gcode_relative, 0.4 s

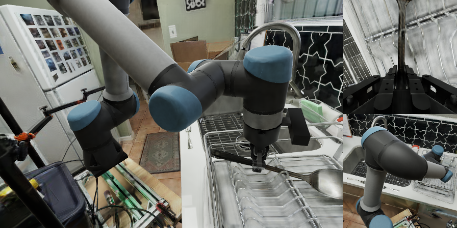R 251 -491 68, 13 6 -99, -91 -39 -14, 13. Camera -112 -623 429, 56 70 -45, 72 -68 -17

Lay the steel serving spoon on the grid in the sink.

G91 G1 X0.2 Y2.0 Z58.5 A0.0 B0.0 C0.0 S0.1
